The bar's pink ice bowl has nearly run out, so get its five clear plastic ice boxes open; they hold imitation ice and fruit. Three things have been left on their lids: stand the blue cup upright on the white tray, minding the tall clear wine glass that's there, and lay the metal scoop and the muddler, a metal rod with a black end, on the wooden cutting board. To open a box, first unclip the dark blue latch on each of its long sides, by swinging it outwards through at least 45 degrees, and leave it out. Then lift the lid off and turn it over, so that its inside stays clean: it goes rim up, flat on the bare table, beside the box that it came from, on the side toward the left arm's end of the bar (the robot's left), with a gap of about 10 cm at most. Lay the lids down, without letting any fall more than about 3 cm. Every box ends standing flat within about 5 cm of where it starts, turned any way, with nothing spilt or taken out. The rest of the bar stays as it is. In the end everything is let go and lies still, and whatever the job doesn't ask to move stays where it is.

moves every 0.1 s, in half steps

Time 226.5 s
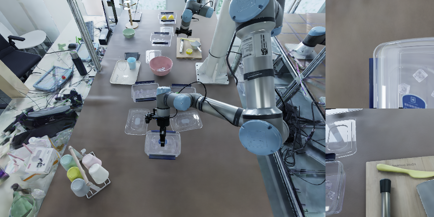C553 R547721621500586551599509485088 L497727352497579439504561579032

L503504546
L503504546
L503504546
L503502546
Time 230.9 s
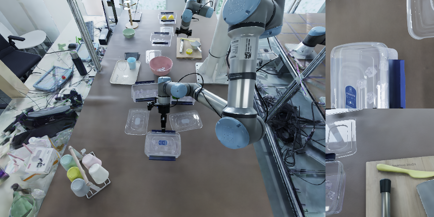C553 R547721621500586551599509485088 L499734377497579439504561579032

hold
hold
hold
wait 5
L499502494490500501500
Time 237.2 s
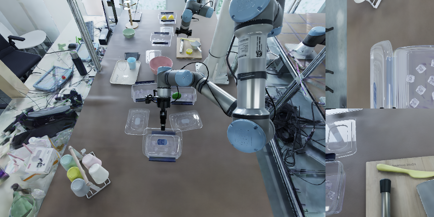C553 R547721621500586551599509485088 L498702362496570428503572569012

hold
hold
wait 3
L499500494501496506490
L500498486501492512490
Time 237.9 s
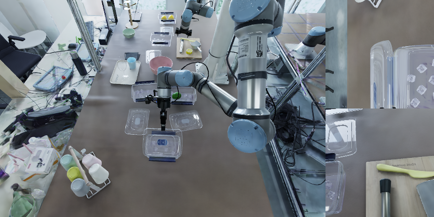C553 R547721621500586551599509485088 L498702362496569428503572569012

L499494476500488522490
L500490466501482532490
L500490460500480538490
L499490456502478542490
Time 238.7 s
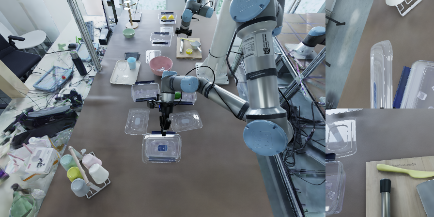C553 R547721621500586551599509485088 L498700352488568428470567568012

L501494452507476544490
L501494452507476544490
L501496452507476544490
L499496452507476544490
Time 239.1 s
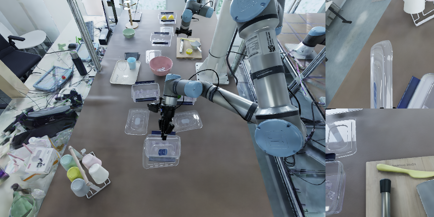C553 R547721621500586551599509485088 L498700347483568428452558566012

L499496452509476543490
L499498452509476543490
L501498450511476543490
L501500450511478543490
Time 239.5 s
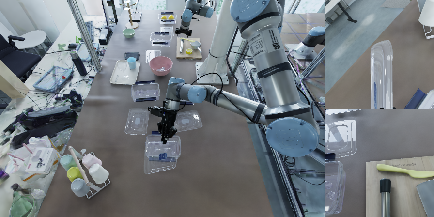C553 R547721621500586551599509485088 L498699342478567429438547563012

L501500450513478543490
L501500450513478543490
L501500450513478543490
L501498450513476543490
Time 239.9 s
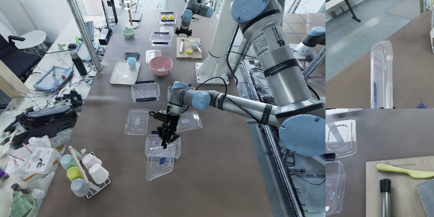C553 R547721621500586551599509485088 L499700335472566430424529558012

L501498450515476543490
L501498452517476542490
L499498452517478542490
L499500452517478542490
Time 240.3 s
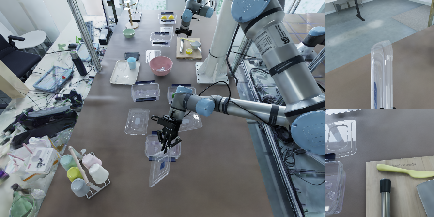C553 R547721621500586551599509485088 L499699329468565431415511551012

L501500450519478542490
L501500450521478542490
L501500450520478540490
L501498450522478540490
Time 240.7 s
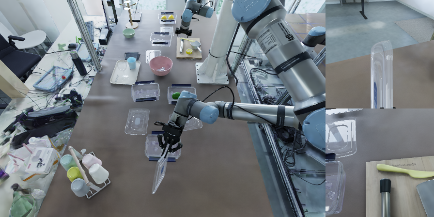C553 R547721621500586551599509485088 L499700323462565434410492543012

L501498450522478540490
L501498450524478540490
L501500450524478540490
L501500452524478538490
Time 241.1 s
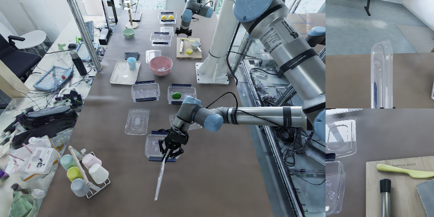C553 R547721621500586551599509485088 L499700318458564436409473533012

L501502452526478537490
L501502452526478537490
L501504452528478537490
L501506452528478535490
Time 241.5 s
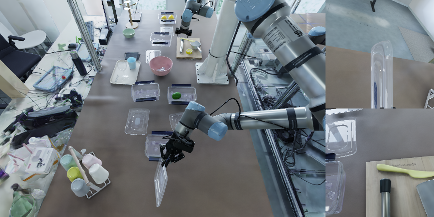C553 R547721621500586551599509485088 L499700312453564439413456521012

L501510452528478535490
L501512452530476535490
L501516454532476537490
L501520456532476537490
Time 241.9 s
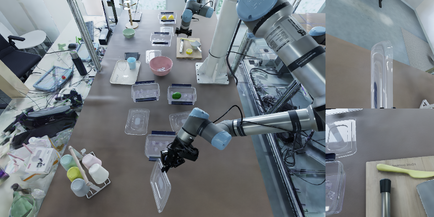C553 R547721621500586551599509485088 L499701307450564442418444508012

L502524460534476537490
L502528462536474538490
L500532466538474538490
L501536470540474538490
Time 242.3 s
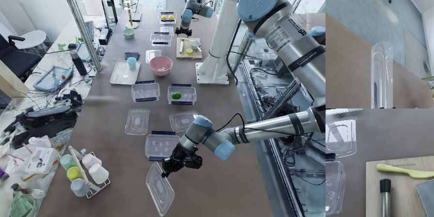C553 R547721621500586551599509485088 L499705302445564447429430488012

L500540478540474536490
L498544484540476534490
L497546490531480527490
L497548494522486520490
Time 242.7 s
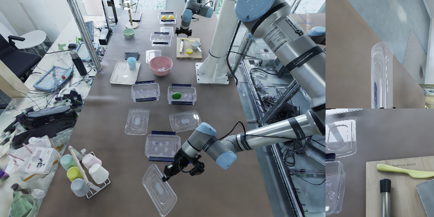C553 R547721621500586551599509485088 L499710299441565451442424470012

L498550498515490512490
L498550500511494509490
L498550500509496507490
L498550500507496507490
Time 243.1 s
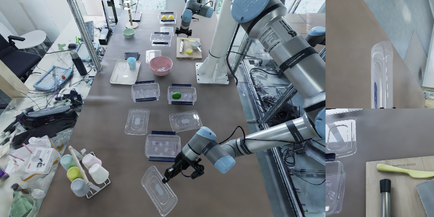C553 R547721621500586551599509485088 L499716299440564453446424464012

L498550500507496505490
L498548502507496505490
L500548504504498504490
L503548506
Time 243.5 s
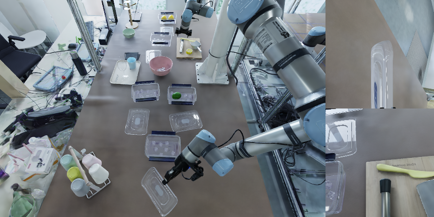C553 R547721621500586551599509485088 L499721298440564453448424462012

L509546511
L514542515
L518540518
L520538520
